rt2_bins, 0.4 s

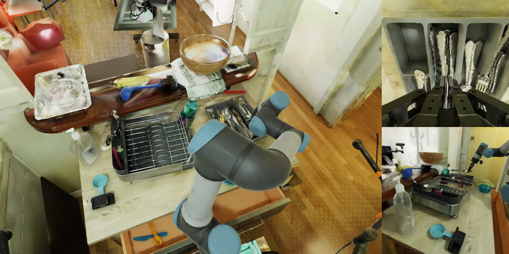R 473 -392 125, 39 1 -92, -2 100 0, 3. Camera -104 169 1069, 55 -22 -80, -36 -93 0

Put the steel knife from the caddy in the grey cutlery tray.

0 128 129 92 128 128 128 255
